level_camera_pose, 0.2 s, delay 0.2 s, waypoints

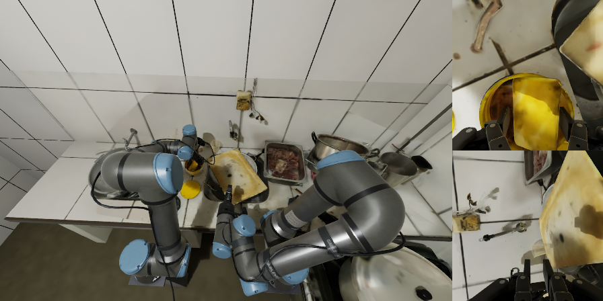R 27 791 441, 13 24 96, -7 97 -24, 20. L -199 925 697, 0 100 0, 91 0 -42, 67. Camera 984, 1 75 67, 100 -1 0
R507698360513524596493597476020 L450731424500600500591500458067

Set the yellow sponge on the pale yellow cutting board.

R507698360513525596493597476020 L450732424500600500591500458066
